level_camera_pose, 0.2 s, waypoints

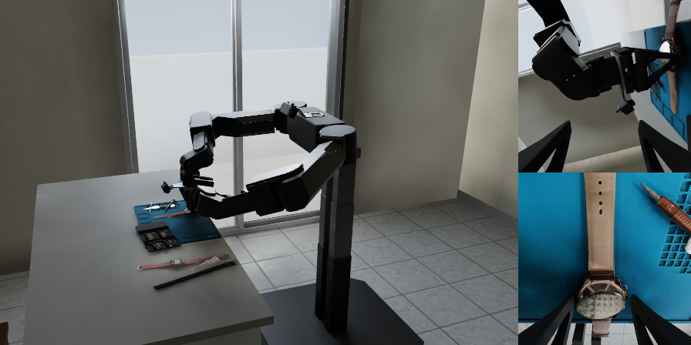R -249 779 1764, 0 100 0, -35 0 94, 59. L -213 650 1629, -32 8 94, -22 96 -16, 66. Base. Camera 805, 0 34 94, 100 0 0
R438695691500600500465500594059 L447662657468508594478596484066 B500500500

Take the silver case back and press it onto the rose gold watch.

R438695691501600501466500594063
